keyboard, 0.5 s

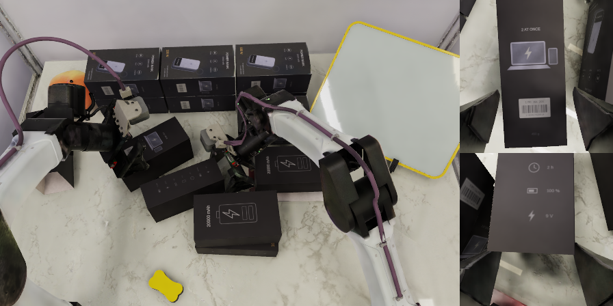R -41 804 359, -77 50 -40, -42 7 90, 84. L -226 741 400, 63 69 36, 51 -2 -86, 86. Camera 850, -2 89 47, 100 2 0

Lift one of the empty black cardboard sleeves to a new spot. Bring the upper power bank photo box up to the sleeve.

R> a21 f9 s11 q1 x8 L> d20 f23 w7 k1 e1 x9
